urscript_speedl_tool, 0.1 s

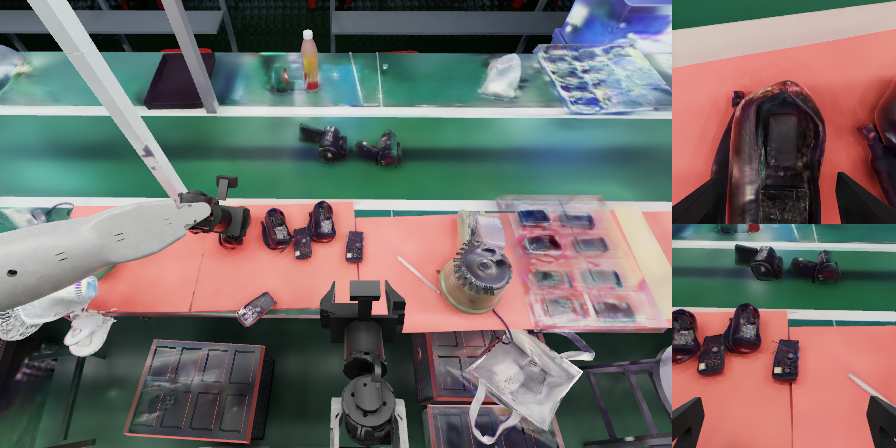R 41 561 219, 1 36 93, 100 -1 -1, 89. L -261 720 454, 7 90 43, 99 0 -15, 64. Camera 766, 0 85 53, 100 0 0

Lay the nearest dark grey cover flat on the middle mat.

speedl(in_tool([0.000, 0.000, 0.000, 0.00, 0.00, 0.00]), a=5) # right
rq_move(3) # right
speedl(in_tool([0.008, -0.003, -0.015, 0.00, 0.00, 0.00]), a=5) # left
rq_move(64) # left
